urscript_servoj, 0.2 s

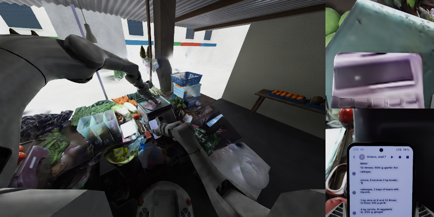R joints -64 0 -29 -112 -2 -68 6, 447 90 154, 64 41 -64, 54 -84 1, 78. L joints -39 13 144 -48 -121 37 -20, 640 118 296, 44 -28 -85, -55 -84 -1, 118. Base. Camera -100 25 722, 83 0 -55, 0 -100 0
servoj([-1.1094, 0.0043, -0.5137, -1.9559, -0.0268, -1.1830, 0.1002]) # right
rq_move(88) # right
servoj([-0.6812, 0.2325, 2.5151, -0.8291, -2.1110, 0.6502, -0.3483]) # left
rq_move(5) # left
set_base([0.000, 0.000, 0.0000])

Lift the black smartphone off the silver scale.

servoj([-1.1109, 0.0065, -0.5180, -1.9561, -0.0241, -1.1793, 0.1021]) # right
rq_move(104) # right
servoj([-0.6814, 0.2328, 2.5151, -0.8297, -2.1131, 0.6497, -0.3476]) # left
rq_move(0) # left
